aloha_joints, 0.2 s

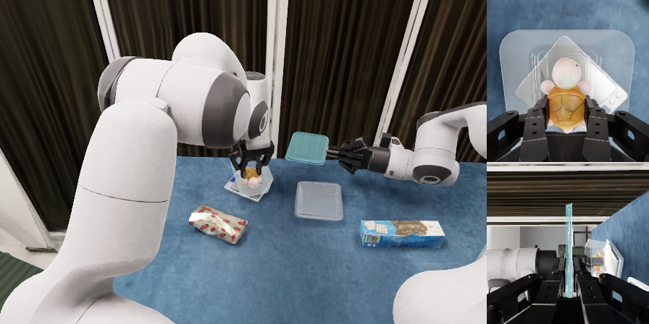R joints -40 56 31 -98 70 107 -100, 662 -169 130, 25 97 0, 0 0 -100, 7. L joints -19 39 4 -100 -3 139 106, 640 72 58, 0 0 -100, -27 96 0, 34. Camera -201 48 824, 76 4 -65, 5 -100 -1
[-0.331, 0.675, 0.067, -1.752, -0.059, 2.425, 1.846, 0.40, -0.707, 0.978, 0.538, -1.706, 1.220, 1.875, -1.743, 0.09]

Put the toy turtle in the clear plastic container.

[-0.334, 0.669, 0.068, -1.760, -0.057, 2.427, 1.845, 0.01, -0.707, 0.978, 0.538, -1.707, 1.220, 1.875, -1.743, 0.00]
